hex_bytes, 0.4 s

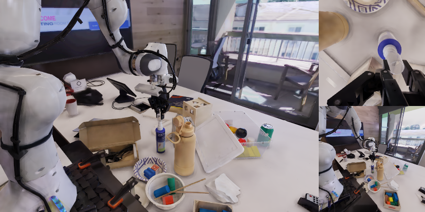R -5 440 782, 2 100 -8, -76 6 64, 24. Camera 652, -1 44 90, 100 2 0

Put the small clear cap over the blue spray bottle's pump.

7FF800847800800800FFE
